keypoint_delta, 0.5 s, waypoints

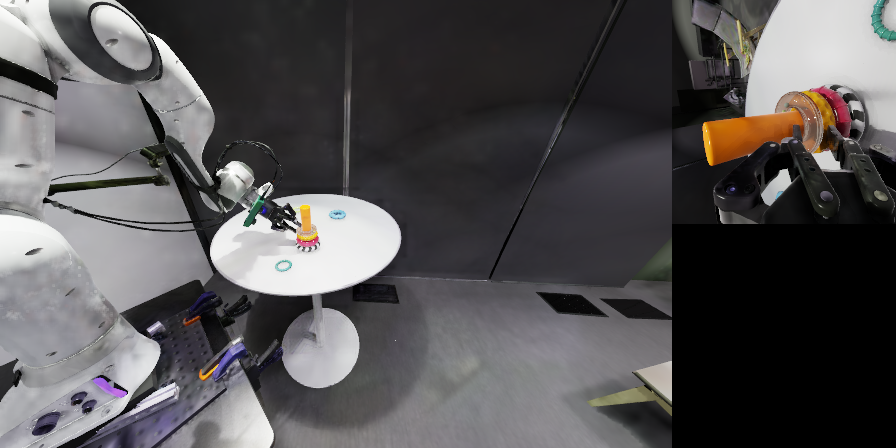R -164 403 693, 80 59 -10, -59 81 6, 30. Camera 498, 0 49 87, 100 1 0

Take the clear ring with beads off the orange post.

R501502499481526508516477504
